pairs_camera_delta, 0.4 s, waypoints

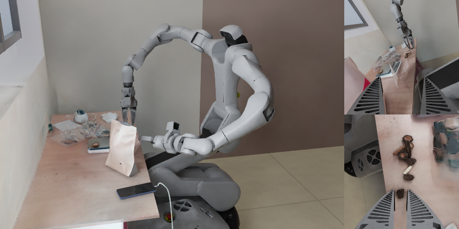R -261 63 2204, 0 96 27, -100 2 -5, 31. L -106 130 1729, -54 3 84, 81 31 50, 103. Base. Camera 834, 0 -94 -34

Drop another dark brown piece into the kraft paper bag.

R: position x=+1 y=+1 z=-1 rotation rx=-0.1 ry=+0.0 rz=-0.1 grip=-18 | L: position x=+0 y=+0 z=+0 grip=+1
